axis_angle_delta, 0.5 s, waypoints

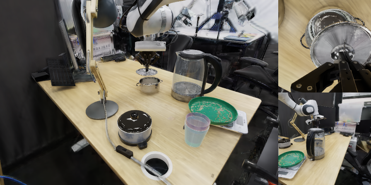R 758 -19 125, 15 -12 -98, 69 73 2, 4. Camera 209 526 406, 66 -58 -49, -67 -74 -2

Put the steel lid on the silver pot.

position: 0.9 0.4 -0.7; rotation: -0.94 -0.34 0.01 2.0; gripper: 0.0
